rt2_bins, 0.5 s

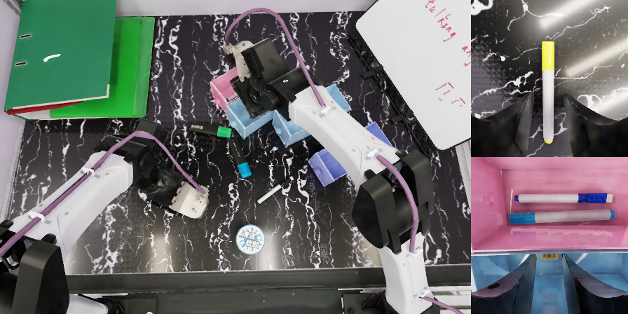R 483 -21 46, 44 30 -85, 57 -82 0, 27. L 258 155 19, -24 -51 -83, -89 45 -2, 34. Camera 141 26 762, 27 0 -96, -2 -100 -1

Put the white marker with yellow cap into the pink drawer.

0 125 124 171 127 131 123 172 127 127 128 129 130 127 255
